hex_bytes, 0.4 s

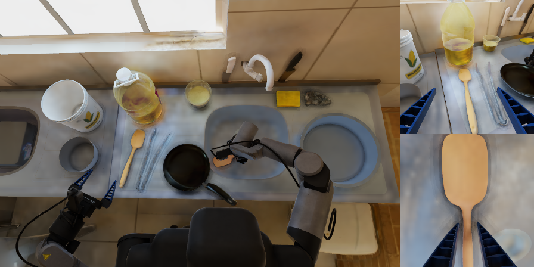R 107 1162 247, 0 100 0, -34 0 94, 30. L -431 888 103, 38 26 89, 92 0 -39, 101. Camera 1054, -7 95 29, 100 7 0

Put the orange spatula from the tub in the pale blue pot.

7FD8017FC800800800FFF800800800800800800000
